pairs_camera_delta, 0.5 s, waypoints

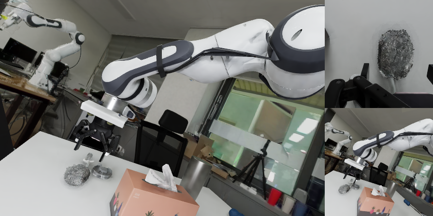R -252 162 544, -42 90 -8, -91 -42 -3, 84. Camera 308, 44 -89 8

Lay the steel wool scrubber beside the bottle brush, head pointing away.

position x=-38 y=+63 z=+5 rotation rx=+2.4 ry=-2.4 rz=+0.9 grip=-1
